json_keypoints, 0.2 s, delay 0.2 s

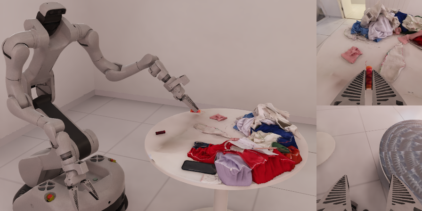R 431 -240 -203, 50 -2 -86, 0 -100 3, 119. L 570 528 81, 65 27 -71, 39 -92 1, 16. Base. Camera 1565 -1231 836, -55 76 -34, 81 58 0
{"right": {"points": [370.4, -236.6, -99.2, 430.7, -170.2, -204.9, 430.9, -308.9, -200.8]}, "left": {"points": [491.5, 495.3, 165.7, 577.0, 511.3, 81.0, 562.7, 544.8, 80.8]}, "base": [0.0, 0.0, 0.000]}

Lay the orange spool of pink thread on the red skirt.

{"right": {"points": [370.4, -236.6, -99.2, 430.7, -170.3, -204.9, 430.9, -308.8, -200.8]}, "left": {"points": [492.5, 494.1, 167.2, 577.1, 512.1, 82.6, 564.6, 541.6, 82.4]}, "base": [-0.2, 0.0, 0.001]}
